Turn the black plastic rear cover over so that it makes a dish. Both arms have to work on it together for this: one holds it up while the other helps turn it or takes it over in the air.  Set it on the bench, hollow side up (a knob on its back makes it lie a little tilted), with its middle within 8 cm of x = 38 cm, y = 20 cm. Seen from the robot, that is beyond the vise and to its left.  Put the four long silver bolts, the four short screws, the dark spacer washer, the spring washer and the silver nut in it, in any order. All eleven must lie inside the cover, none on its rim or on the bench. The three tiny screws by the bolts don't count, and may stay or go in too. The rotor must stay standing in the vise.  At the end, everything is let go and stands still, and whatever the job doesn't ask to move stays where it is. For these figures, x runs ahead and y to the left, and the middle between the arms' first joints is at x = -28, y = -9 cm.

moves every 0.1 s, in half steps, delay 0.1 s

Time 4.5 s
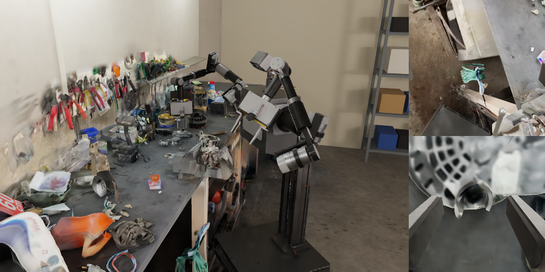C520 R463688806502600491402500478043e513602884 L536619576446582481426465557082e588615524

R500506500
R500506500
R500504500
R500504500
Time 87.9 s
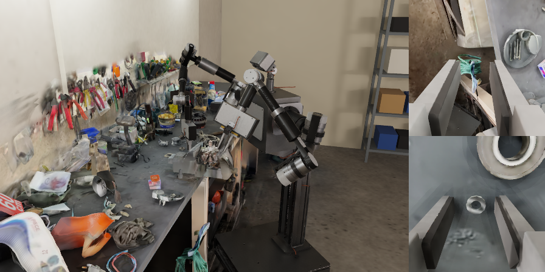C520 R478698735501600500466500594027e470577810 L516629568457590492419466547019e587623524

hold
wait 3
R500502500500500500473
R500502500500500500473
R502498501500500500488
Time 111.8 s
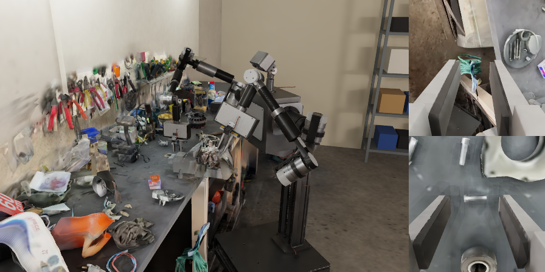C520 R462694720501600500406501535033e466582801 L516629568457590492419466547018e587623524

R502508501
R502508501
R500506500
R500504500
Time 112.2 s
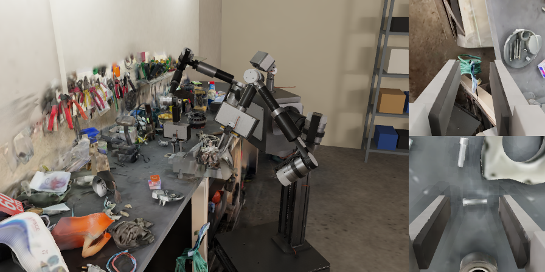C520 R462696720501600500406501535033e466583800 L516629568457590492419466547018e587623524

R499504502
R499506502
R500506500
R500506500
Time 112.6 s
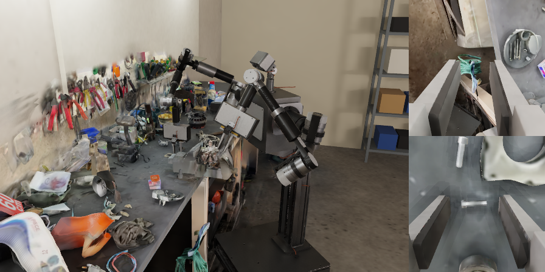C520 R462697720501600500406501535033e465583800 L516629568457590492419466547018e587623524

R500504500
R500504500
R500506500
R500506500
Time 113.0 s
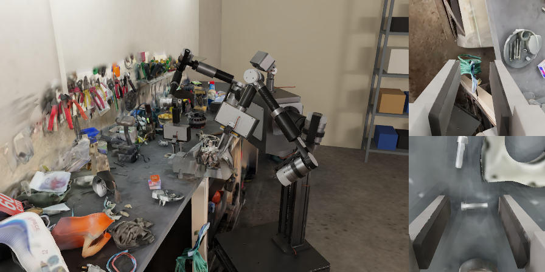C520 R462698720501600500406501535033e465584800 L516629568457590492419466547018e587623524

R502506501
hold
hold
R500500500
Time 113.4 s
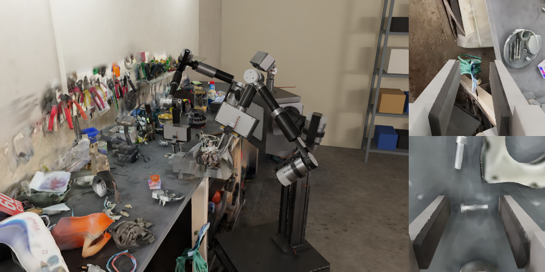C520 R462698720501600500407501536033e465584800 L516629568457590492419466547018e587623524

hold
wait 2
R500502500500500500467
R500500500500500500467
R502500501500500500485
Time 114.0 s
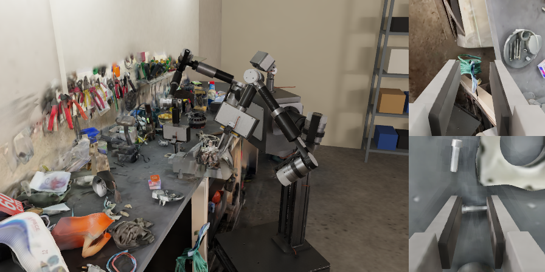C520 R461698720500600500407500536016e465584800 L516629568457590492419466547018e587623524

R502502501500500500485
R500502500500500500485
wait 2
R501476503
R501452503
R499426480490502505490
R495406462479506510490
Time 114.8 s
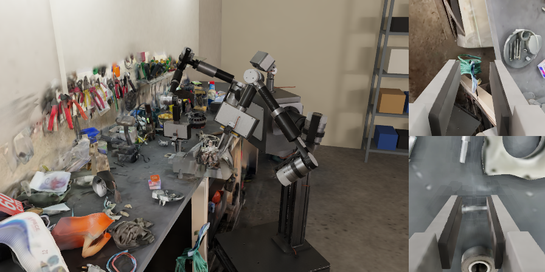C520 R462692720500600499407501536016e467581801 L516629568457590492419466547018e587623524

R493408442477508511490
R492418427477506511490
R492428416479506511490
R492432410479508511490
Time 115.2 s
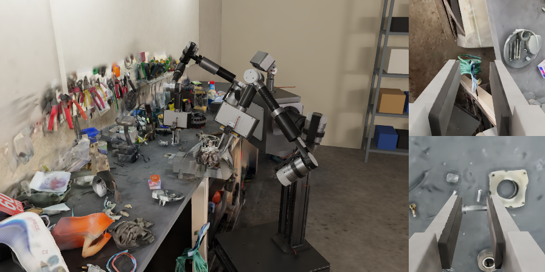C520 R461675707493598483409500541016e471574804 L516629568457590492419466547018e587623524

R493438408477506511490
R493440408477506511490
R493440408477506511490
R494438406479506511490
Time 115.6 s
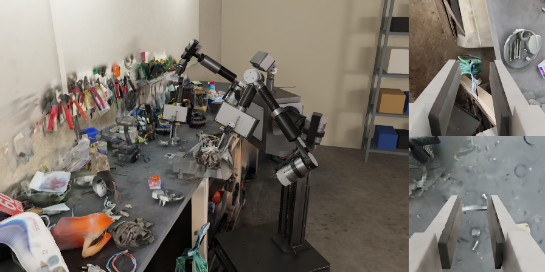C520 R459661687484593467411501546016e474569798 L516629568457590492419466547018e587623524

R493440408479506511490
R494440406476506513490
R498466448487504506490
R502490488
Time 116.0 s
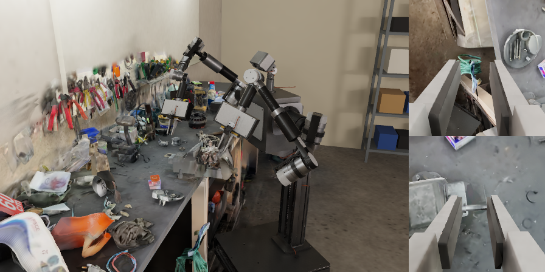C520 R457649669475585454413501550016e477566791 L516629568457590492419466547018e587623524

hold
hold
hold
R497502484499498502490e496506488
R491504443495492507490e485526460
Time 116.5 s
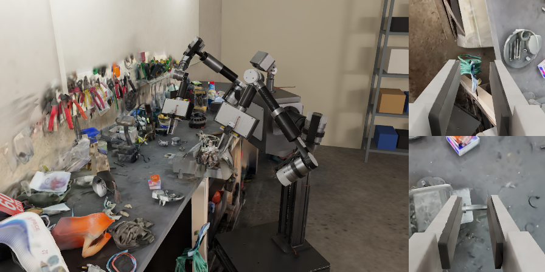C520 R457648667474585453413501550016e477566788 L516629568457590492419466547018e587623524

R486512393490486509490e471554428
R487522348488482510490e465584396
R490536322486480510490e469612374
R500550308482482508490e479634365
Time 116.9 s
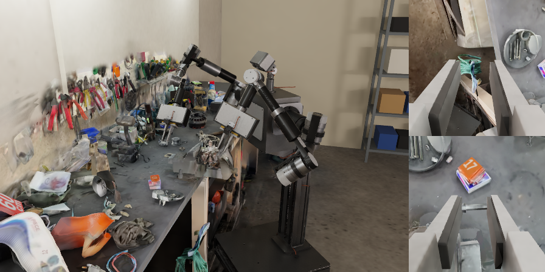C520 R453651643473579445409497541016e473579773 L516629568457590492419466547018e587623524

R506568315483486505490e496650364
R514588333485492501490e516658369
R519606360489498496490e534652383
R527618391496500494490e549636401
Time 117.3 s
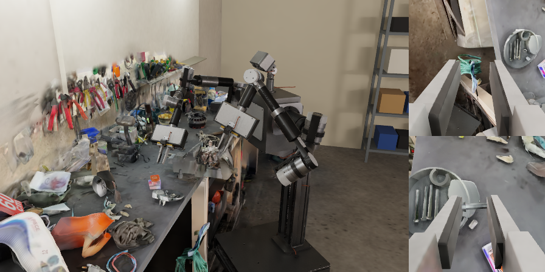C520 R452665607474570434406496533016e473608746 L516629568457590492419466547018e587623524

R529618421499502491490e554614422
R529600449501502492490e546584444
R522564474e531548469
R512526490e513518488
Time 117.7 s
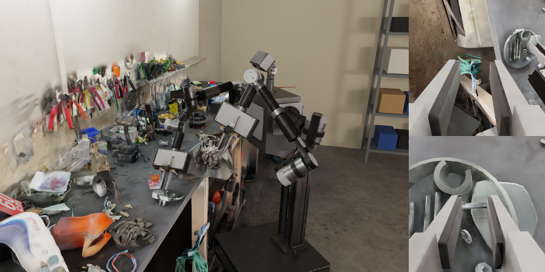C520 R456686592476571433406500534016e482629731 L516629568457590492419466547018e587623524

R503506499
hold
hold
hold
R500500500501500498517
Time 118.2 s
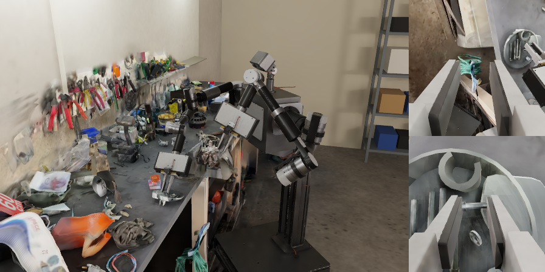C520 R457688591476571433406500534016e483631730 L516629568457590492419466547018e587623524

R500500500501500498517
R500500500500500500508
hold
hold
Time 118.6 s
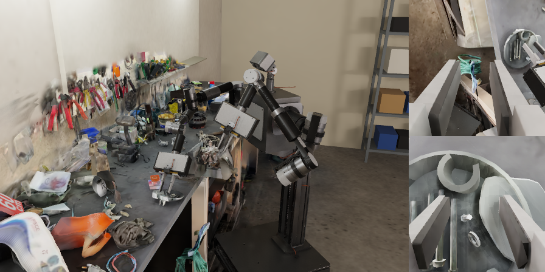C520 R457687591476571433406501534033e483631730 L516629568457590492419466547018e587623524

hold
R504478508
R506456517
R513438539502502501500
R519430560504504499500
